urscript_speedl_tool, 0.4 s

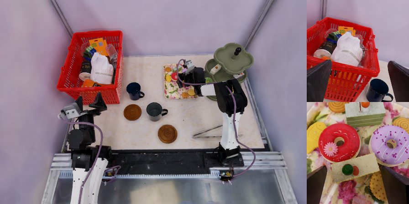R 164 917 690, -42 44 80, 89 1 46, 83. L -298 608 375, -15 -31 94, 97 -25 8, 86. Camera 954, -3 87 49, 100 4 0

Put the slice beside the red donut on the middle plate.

speedl(in_tool([0.000, -0.003, 0.000, 0.00, 0.01, 0.00]), a=5) # right
rq_move(83) # right
speedl(in_tool([0.000, 0.000, 0.000, 0.00, 0.00, 0.00]), a=5) # left
rq_move(0) # left
